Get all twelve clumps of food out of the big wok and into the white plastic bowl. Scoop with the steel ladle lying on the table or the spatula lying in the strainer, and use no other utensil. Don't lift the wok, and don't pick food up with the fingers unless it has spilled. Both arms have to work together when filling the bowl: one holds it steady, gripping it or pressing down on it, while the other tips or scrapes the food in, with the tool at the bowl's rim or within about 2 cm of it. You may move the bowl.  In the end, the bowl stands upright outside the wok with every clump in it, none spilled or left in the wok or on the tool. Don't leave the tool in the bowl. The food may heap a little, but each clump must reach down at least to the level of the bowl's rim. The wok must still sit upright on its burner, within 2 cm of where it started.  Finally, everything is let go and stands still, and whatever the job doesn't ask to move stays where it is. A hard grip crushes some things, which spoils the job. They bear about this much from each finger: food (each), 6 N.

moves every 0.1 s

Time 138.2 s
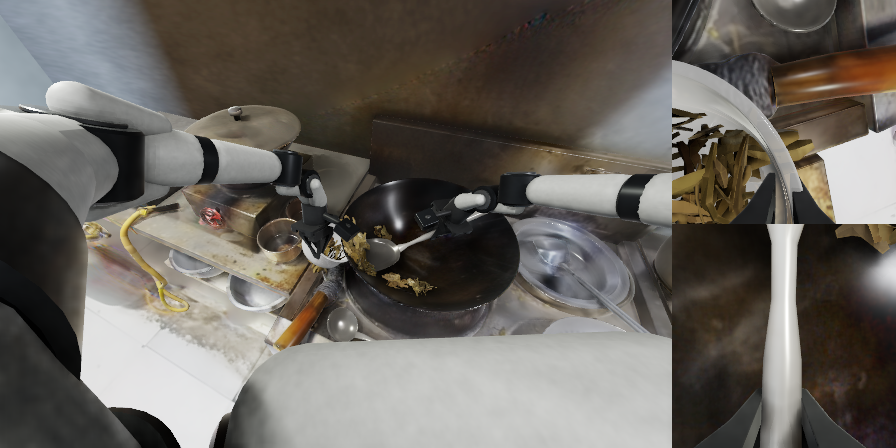C547 R562638364470595511467478592016e603541288 L485630341500593463443470424007e444529297

R492496509505496502490
R491495509506496503490
R490494509506496503490
R492495507504497502490
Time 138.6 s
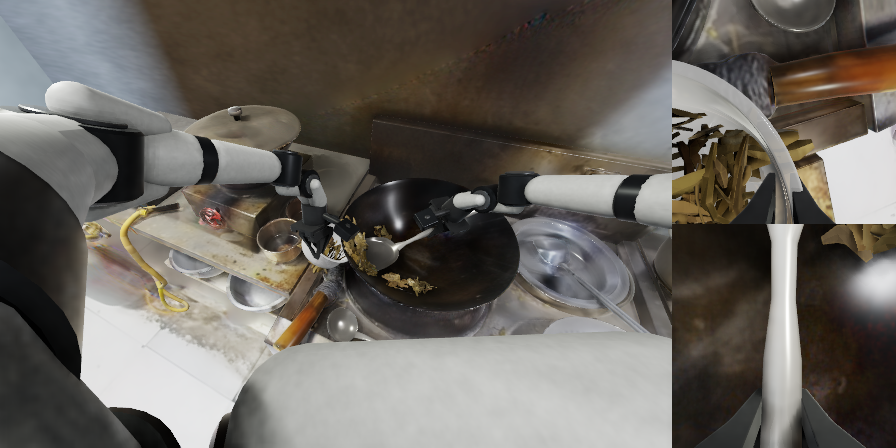C547 R560637365468594514462474589016e603542288 L485630341500593463443470424007e444529297

R494496507504498502490
R493495507505497502490
R493495506504498502490
R494496505502499502490
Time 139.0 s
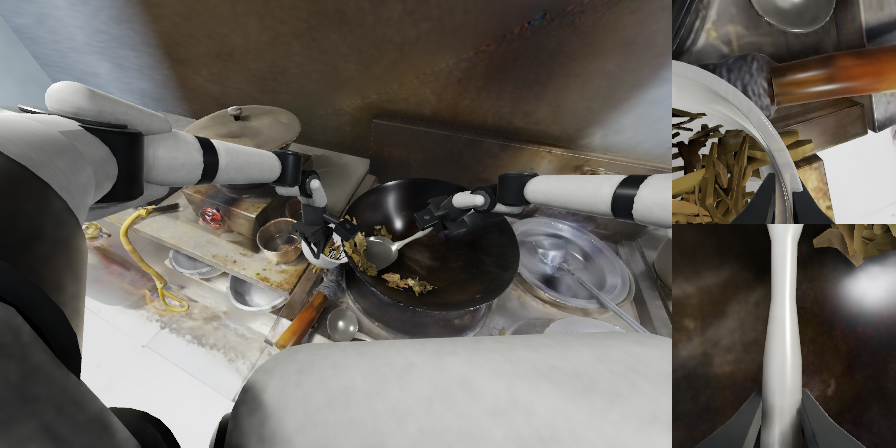C547 R560637366467593516460471587016e603542288 L485630341500593463443470424007e444529297

R495496504
R496496504
R495496504
R496496504
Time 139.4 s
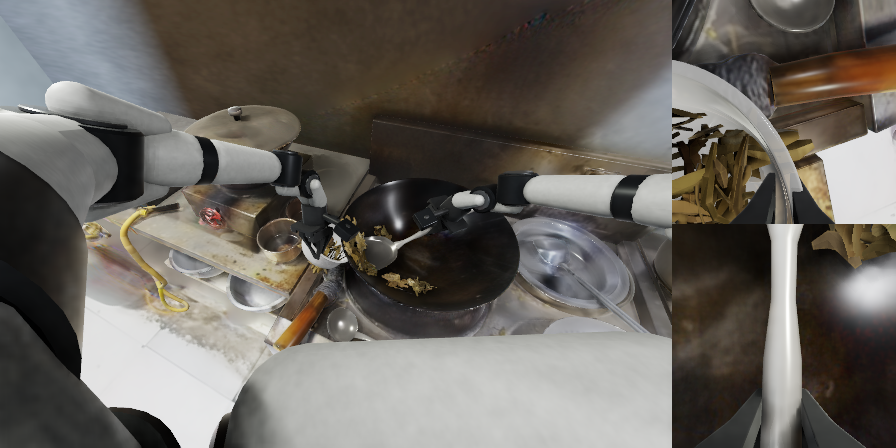C547 R559637366467593516460471587016e603543288 L485630341500593463443470424007e444529297

R497496503
R497496503
R498497503
R499497502
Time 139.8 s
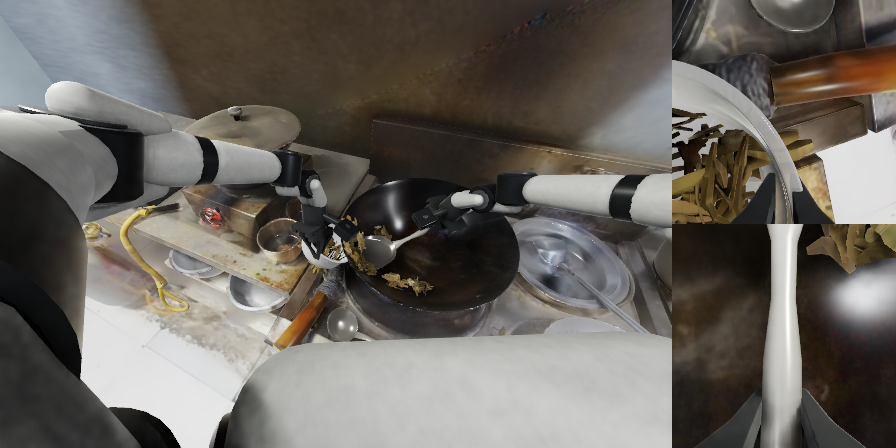C547 R558636367466593517460470587016e603543289 L485630341500593463443470424007e444529297

R500498502
R501498501
R501498501
R501499501
hold
R501499501
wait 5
L501499496499499500495
R502499500 L501499493
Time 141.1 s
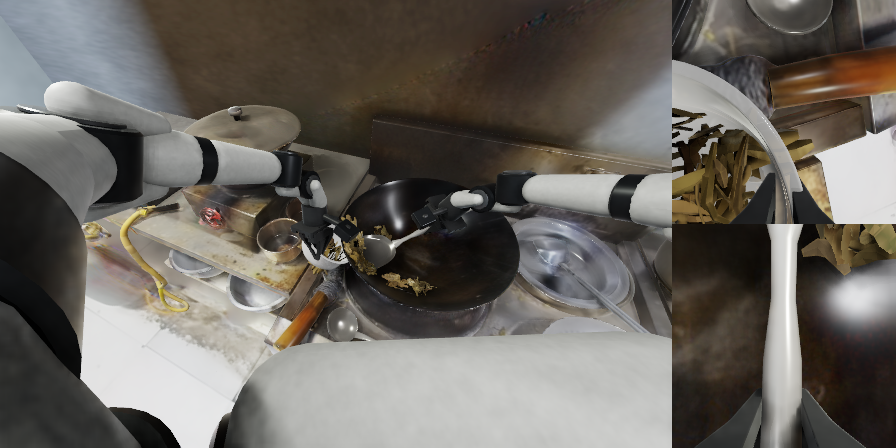C547 R558636367466592517460469586016e603543289 L485630339500592462442469425007e444529297

R504501499499501499490 L501499491499498500495
R506502497497502499490 L502499493499497500495
R509503495495502497490 L501498498
R512504493494502495490 L501497502
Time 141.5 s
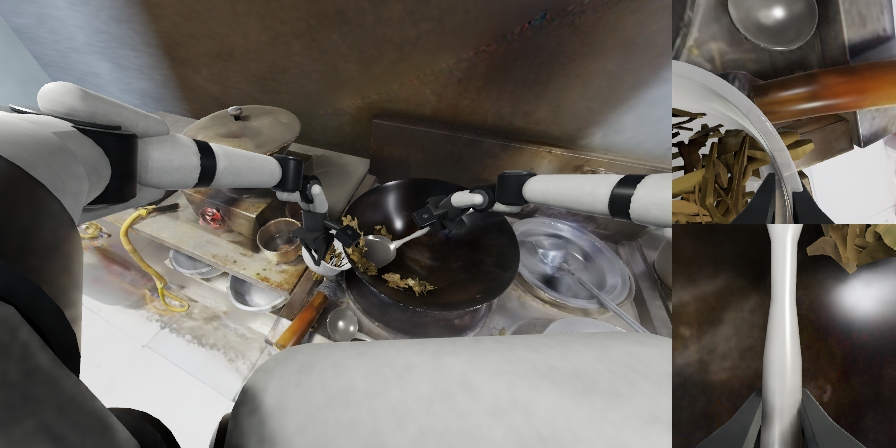C547 R559637366467593515461472588016e603543289 L486630336500592460443467425007e443529296

R513504492494502494490 L500497503
R512501492494502494490 L500498502
R511500491494501494490 L502498498500497499495
R511498492494501494490 L504498494499496499495
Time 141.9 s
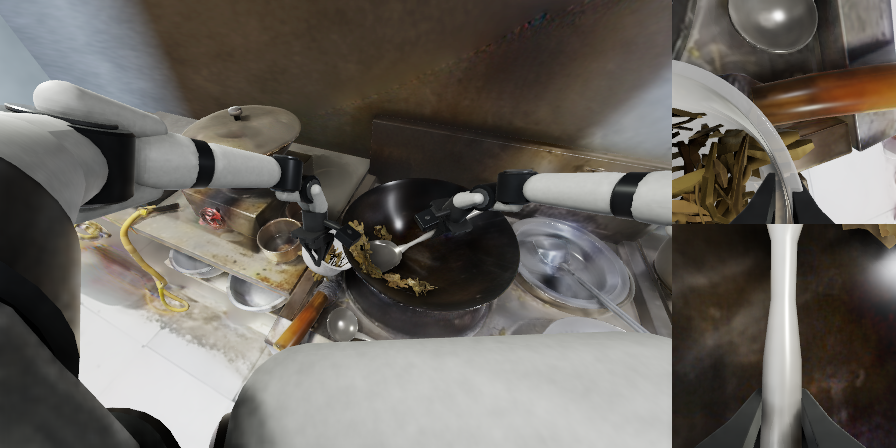C547 R563638364474596509462481591016e602542289 L486630335502591459444467424007e442529296

R508497494496501495490 L504498489499496500495
R505497497498500497490 L504499488499496500495
R503498497 L504498490499497499495
R504499496498500498490 L502498493
